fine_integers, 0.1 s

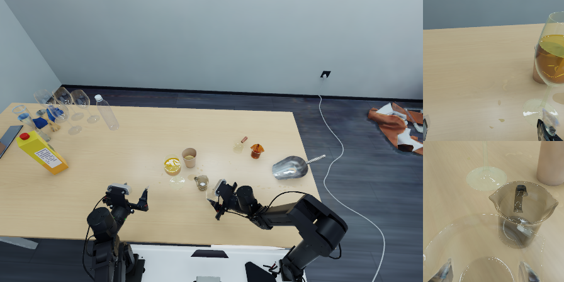R 260 -8 58, 43 79 -43, 88 -48 0, 51. L 237 295 158, 96 -16 -22, -16 -99 1, 86. Camera -86 -2 872, 62 1 -78, 3 -100 1
26050,-756,5766,-19574,-11570,-12360,5121,23699,29532,15797,23652,-1876,18917,8644

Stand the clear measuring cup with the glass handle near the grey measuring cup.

23632,1103,5386,-19872,-11254,-12519,4032,23702,29534,15805,23642,-1888,18942,8656
